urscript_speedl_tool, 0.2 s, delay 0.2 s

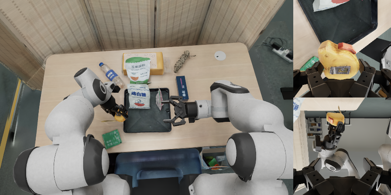R 67 935 310, -100 0 -6, 6 0 -100, 85. L -151 1039 319, 43 84 -34, 81 -52 -25, 69. Camera 1194, -1 93 38, 100 1 0

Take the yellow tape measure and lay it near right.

speedl(in_tool([0.000, 0.000, 0.000, 0.00, 0.00, 0.00]), a=5) # right
rq_move(0) # right
speedl(in_tool([0.014, 0.136, 0.019, -0.63, 0.18, -0.23]), a=5) # left
rq_move(170) # left
